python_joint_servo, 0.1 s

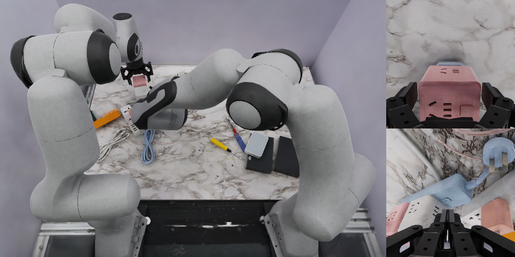R joints 43 39 13 -113 43 192 76, 478 239 91, 40 47 -79, -87 47 -16, 1. L joints 2 31 -4 -109 2 137 -61, 617 288 71, -5 -1 -100, 23 -97 0, 74. Camera -165 49 949, 51 -1 -86, -1 -100 0
right.servo_j([0.750, 0.673, 0.227, -1.966, 0.750, 3.359, 1.323])
right.gripper.move(0.001)
left.servo_j([0.042, 0.543, -0.073, -1.901, 0.043, 2.388, -1.067])
left.gripper.move(0.074)

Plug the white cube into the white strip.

right.gripper.move(0.000)
left.servo_j([0.044, 0.477, -0.076, -1.897, 0.036, 2.319, -1.063])
